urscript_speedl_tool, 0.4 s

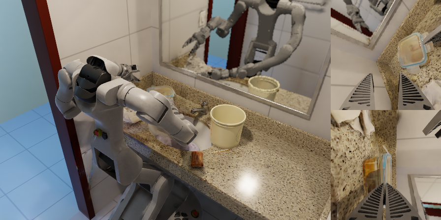R -11 1016 1634, -21 14 97, -3 -99 14, 2. L -181 866 1675, 36 53 77, 20 76 -62, 72. Camera 1087, 0 56 83, 100 0 0

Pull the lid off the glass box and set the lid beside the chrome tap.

speedl(in_tool([0.001, 0.014, -0.002, 0.00, 0.00, 0.00]), a=5) # right
rq_move(255) # right
speedl(in_tool([0.000, 0.000, 0.000, 0.00, 0.00, 0.00]), a=5) # left
rq_move(103) # left
